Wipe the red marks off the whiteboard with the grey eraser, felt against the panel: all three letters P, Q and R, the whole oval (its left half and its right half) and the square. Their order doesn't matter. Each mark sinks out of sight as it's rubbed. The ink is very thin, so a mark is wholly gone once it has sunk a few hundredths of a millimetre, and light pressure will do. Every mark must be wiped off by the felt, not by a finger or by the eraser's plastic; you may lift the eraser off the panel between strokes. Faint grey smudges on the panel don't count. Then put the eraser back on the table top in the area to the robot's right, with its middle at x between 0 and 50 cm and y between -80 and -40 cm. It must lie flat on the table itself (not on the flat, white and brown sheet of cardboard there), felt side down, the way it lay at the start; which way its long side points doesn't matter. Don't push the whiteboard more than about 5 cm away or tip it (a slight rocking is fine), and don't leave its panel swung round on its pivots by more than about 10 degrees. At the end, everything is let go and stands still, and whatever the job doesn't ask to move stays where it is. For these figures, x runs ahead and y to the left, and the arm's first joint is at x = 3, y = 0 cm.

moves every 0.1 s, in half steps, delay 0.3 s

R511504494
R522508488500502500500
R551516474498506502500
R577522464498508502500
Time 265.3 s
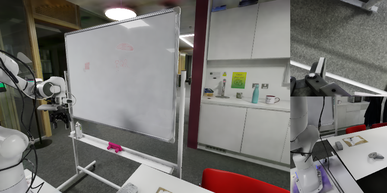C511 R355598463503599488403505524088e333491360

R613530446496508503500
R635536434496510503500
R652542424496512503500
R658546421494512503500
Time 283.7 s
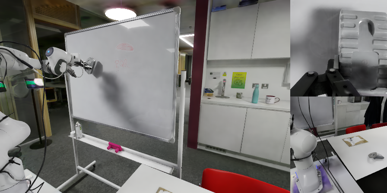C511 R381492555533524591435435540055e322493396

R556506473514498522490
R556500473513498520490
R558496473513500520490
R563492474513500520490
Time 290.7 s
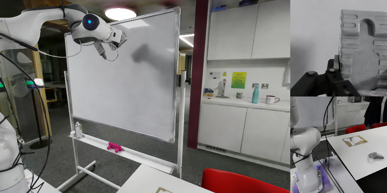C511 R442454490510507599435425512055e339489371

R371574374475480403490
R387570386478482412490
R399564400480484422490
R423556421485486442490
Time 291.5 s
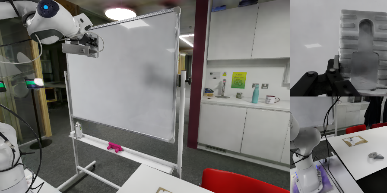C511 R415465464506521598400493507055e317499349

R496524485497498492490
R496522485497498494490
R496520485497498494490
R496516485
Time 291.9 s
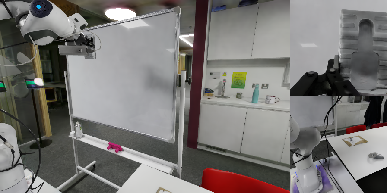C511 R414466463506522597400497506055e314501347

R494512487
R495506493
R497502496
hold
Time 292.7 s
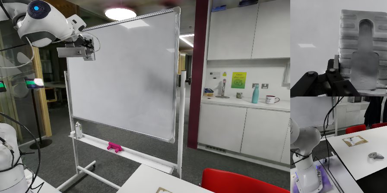C511 R413469461505523597400500506055e313502346

R503498504
R503498504
R503498504
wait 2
R500496502
R500496500
R500496500
R506508497496502501490
R511522492492502501490
R524552482485504504490
R534578474479506509490
R548614460470508515490
R557640453464510518490
R564660445458512519490
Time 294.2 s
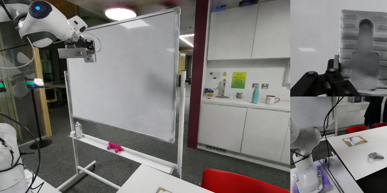C511 R417476459507531595400500507055e314501347

R566668445456514519490
R566670443456514519490
R564670445456514519490
R562668446457514521490
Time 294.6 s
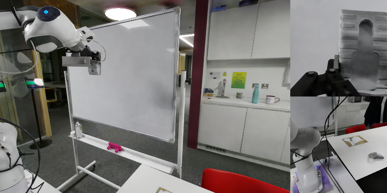C511 R426496452509548587401496513055e315499350

R562668446455514521490
R562668446454514519490
R564666445454514519490
R564666445454514519490
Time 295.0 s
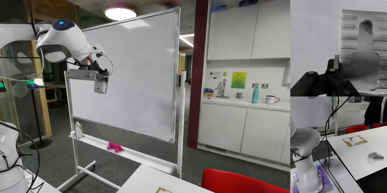C511 R437521443510568573403491521055e319496356

R567664447456514517490
R571664448456516515490
R573664450456516515490
R575666452454516513490
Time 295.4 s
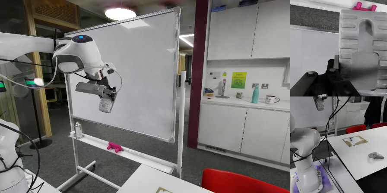C511 R446547434506584554405488529055e328491364

R576664454454516513490
R578662455454514513490
R582658457454514513490
R584658456453514511490
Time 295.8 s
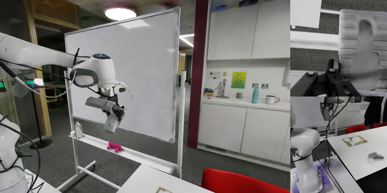C511 R456572424501595532409488539055e342489373

R586658456453514511490
R589660458453514511490
R589660460453514511490
R584658465457512511490
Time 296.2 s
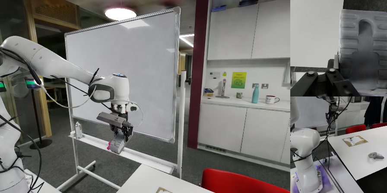C511 R466597415494599509412491547055e361490383

R580656469463510508490
R568648479470508505490
R558642485476508502490
R543630493484506501490
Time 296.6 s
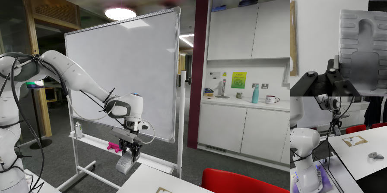C511 R475621408486598487416495553055e381499394

R534622499490504498490
R525602504493502495490
R520586509497502494490
R516558512
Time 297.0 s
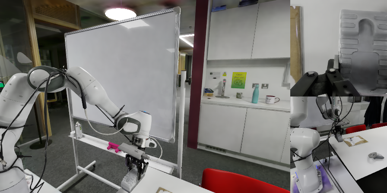C511 R480643404482596478417497556055e396510402

R512538514
R511524517503502495490
R509518519503502495490
R509510521503502495490
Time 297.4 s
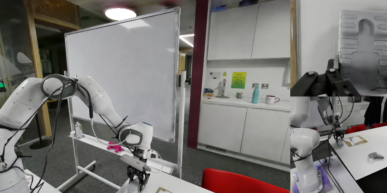C511 R481656403482595475417499556055e402518405

R507506521503502495490
R505502521503502495490
R505502519503502495490
R503502520503502495490
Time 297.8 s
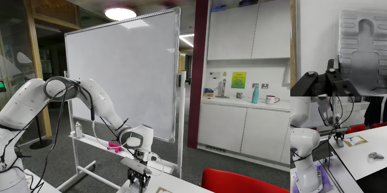C511 R482658403482595475417499556055e403519405

R503502520503502495490
R503502518
R500500512
R499500506
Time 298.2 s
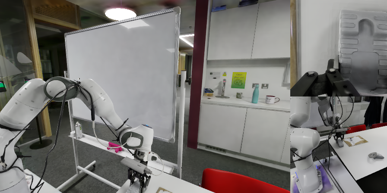C511 R482658404483595475417500556055e403520405

R499500504
hold
hold
hold
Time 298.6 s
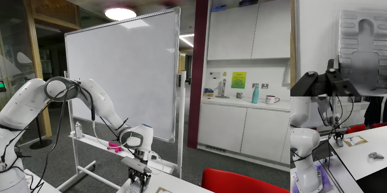C511 R483658405484596476417500556055e403520406

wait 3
R496500501
R496500501
R496500499
R496500499
R496500499500500500534
R496500499500500500534
R496500499500500500534
R498496498500500500525
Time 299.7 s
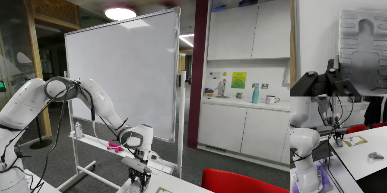C511 R483658405484596476417500556055e403520406

R504482499500500500516
R508470501500500500506
R511446506
R512426512
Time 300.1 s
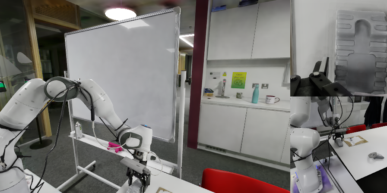C511 R482659406484596477418500557088e403519405

R513402518
R516384522
R516384524
R514390522495498505500
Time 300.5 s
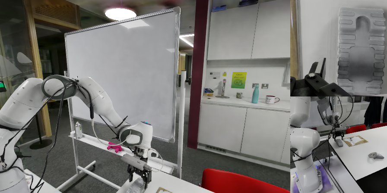C511 R484652407485597478418500557088e401516404

R508416515495498505500
R507436509494498503500
R504462501492498503500
R503478495492498503500
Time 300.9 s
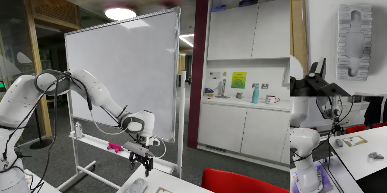C511 R486636412485597480418499557088e396512403

R501488494492498503500
R503490493492498503500
R503490493492498503500
R503490493492498503500
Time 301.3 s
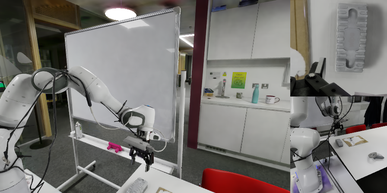C511 R487633413485597480418499557088e395510402

R503492493492498503500
R505496493494500501500
R505500495
R505504495
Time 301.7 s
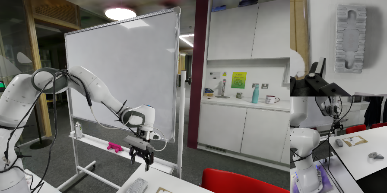C511 R486632412484596478417499556088e395510403

R504506497
R504506497
R502502500
hold
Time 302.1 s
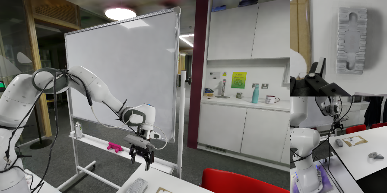C511 R487631412484596477418500557088e395510403

hold
hold
hold
hold
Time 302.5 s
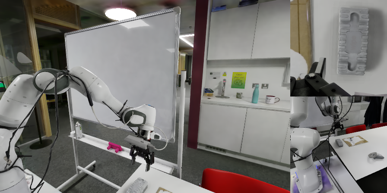C511 R487632412484596476418500557088e395511403

hold
hold
hold
hold
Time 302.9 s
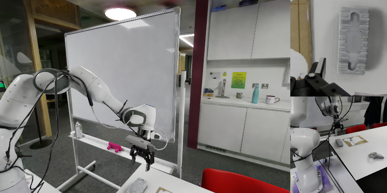C511 R487632412484596476418500557088e395511403

hold
hold
hold
hold
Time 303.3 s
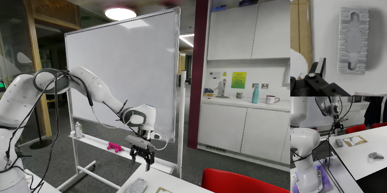C511 R487632412484596476418500557088e395511403

hold
hold
hold
hold
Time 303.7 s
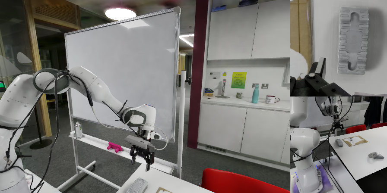C511 R487632412484596476418500557088e395511403

done
